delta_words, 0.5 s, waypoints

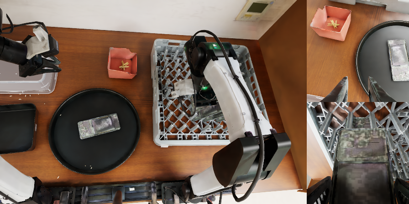R 265 557 275, 41 91 2, -3 0 100, 73. L -229 518 328, 63 74 21, 28 4 -96, 24. Camera 760, 14 91 39, 99 -15 0

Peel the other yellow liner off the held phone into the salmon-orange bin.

R left 4 down 48 near 2 tipnear 1 tipleft 1 close 19 L right 0 open 1
